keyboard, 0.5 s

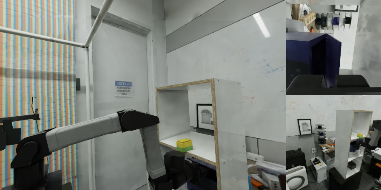R 270 325 529, 76 11 63, 6 -99 10, 0. Camera 236, 0 -4 100, 100 4 0

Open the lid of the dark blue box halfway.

> a1 f1 s1
